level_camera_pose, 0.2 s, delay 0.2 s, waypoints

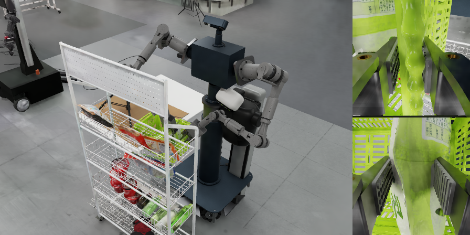R -36 1294 1727, 11 90 42, 82 16 -55, 36. L 46 1318 1672, -50 80 34, 66 60 -45, 18. Camera 1192, 0 56 83, 100 0 0
R491823682511590542582516445036 L511829668450580534566560455018

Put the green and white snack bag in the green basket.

R492825682511590542582516444034 L511829668452580534566559454000
